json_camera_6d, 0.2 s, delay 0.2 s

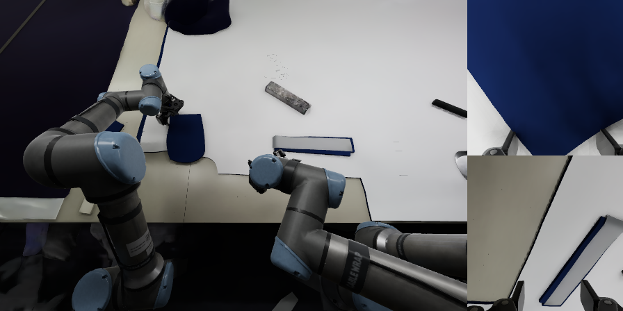R 203 52 712, 43 6 90, -34 -92 22, 57. L -321 -188 1040, 1 43 90, -51 78 -37, 78. Camera 875, -1 -42 -91
{"right": {"position": [0.203, 0.052, 0.712], "rotation": [-0.837, 0.397, 0.378, -0.336, -0.916, 0.218], "gripper": 0.057}, "left": {"position": [-0.321, -0.188, 1.040], "rotation": [0.862, 0.455, -0.225, -0.508, 0.779, -0.369], "gripper": 0.078}}

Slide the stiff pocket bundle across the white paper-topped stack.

{"right": {"position": [0.099, 0.148, 0.746], "rotation": [-0.199, 0.912, 0.360, -0.836, -0.350, 0.423], "gripper": 0.043}, "left": {"position": [-0.256, -0.107, 0.999], "rotation": [0.862, 0.456, -0.222, -0.507, 0.781, -0.364], "gripper": 0.078}}
